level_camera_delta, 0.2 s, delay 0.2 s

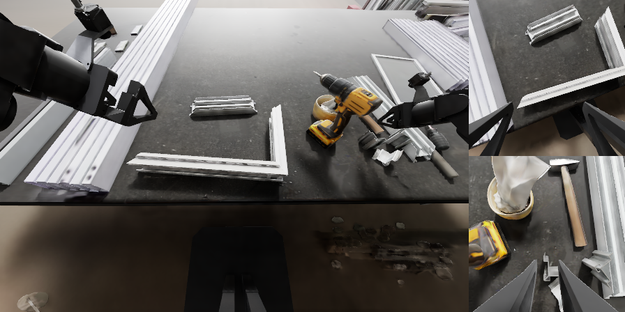R 498 366 342, -4 86 50, 100 0 8, 30. L -203 205 227, 18 88 45, 93 0 -37, 99. Base. Camera 481, 0 87 50, 100 0 0

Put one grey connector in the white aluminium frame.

R496548500500498500501 L500500500500500500500 B500500500
